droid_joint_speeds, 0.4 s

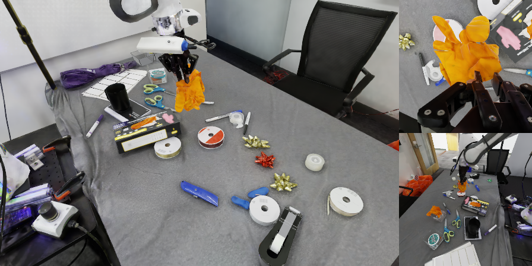R joints 0 15 -10 -116 5 138 -47, 614 -111 234, 12 -1 -99, -53 85 -7, 23. Camera 281 -727 624, 39 63 -68, 82 -57 -6

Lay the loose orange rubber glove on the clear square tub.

[0.04, 0.16, 0.10, 0.23, 0.00, -0.03, -0.15, 1.00]
